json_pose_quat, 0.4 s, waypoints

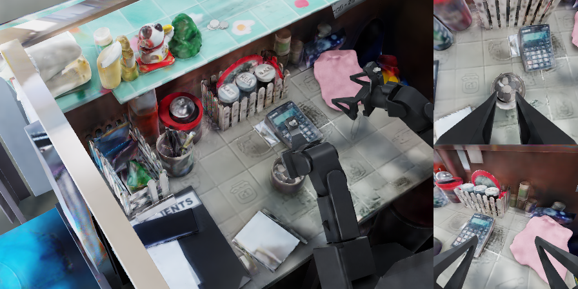R 447 -224 127, 93 0 -38, 0 -100 0, 99. L 451 41 103, 50 -26 -83, -48 -88 -1, 32. Camera 155 756 1267, 34 -46 -82, -81 -59 0
{"right": {"position": [0.447, -0.224, 0.127], "rotation": [0.001, 0.830, 0.001, 0.558], "gripper": 0.099}, "left": {"position": [0.451, 0.041, 0.103], "rotation": [0.069, 0.927, -0.236, 0.285], "gripper": 0.032}}

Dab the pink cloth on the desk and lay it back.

{"right": {"position": [0.470, -0.282, 0.095], "rotation": [0.024, 0.902, -0.084, 0.423], "gripper": 0.100}, "left": {"position": [0.570, 0.138, 0.143], "rotation": [0.036, 0.954, -0.109, 0.277], "gripper": 0.033}}
